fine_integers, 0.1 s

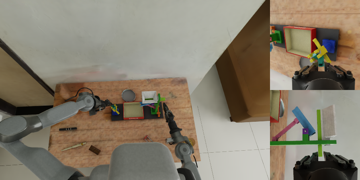R 454 -227 222, 97 25 -1, 1 2 100, 19. L 498 131 135, 26 -42 -87, -6 89 -44, 18. Camera 48 -18 1272, 44 -2 -90, -4 -100 0
45415,-22693,22157,10746,14084,13790,1863,49804,13112,13543,-1705,28235,-6497,1764

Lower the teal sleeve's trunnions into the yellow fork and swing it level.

45416,-22688,22154,10727,14089,13791,1900,50100,13430,13021,-2364,29089,-8066,0
